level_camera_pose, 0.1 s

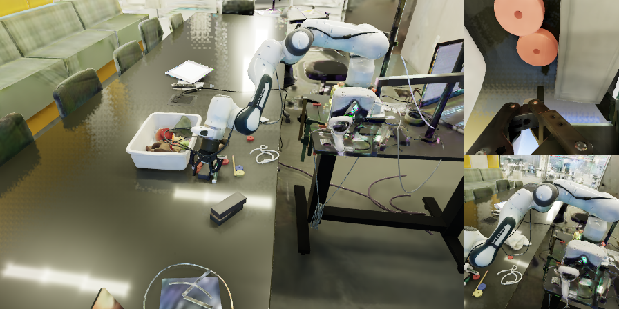R -126 815 996, -27 86 -44, 94 14 -30, 62. Camera 833, 0 58 82, 100 0 0
R468704499473586456594514470062

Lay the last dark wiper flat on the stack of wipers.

R471703501474586456595514471062
